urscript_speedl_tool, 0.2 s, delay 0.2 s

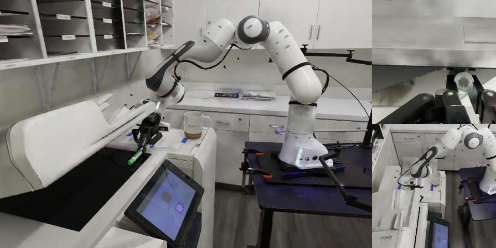R -181 436 888, -21 61 -76, 96 1 -26, 18. Camera 454, 0 35 94, 100 1 0

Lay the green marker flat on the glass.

speedl(in_tool([-0.001, 0.002, 0.008, 0.00, 0.00, 0.00]), a=5)
rq_move(255)
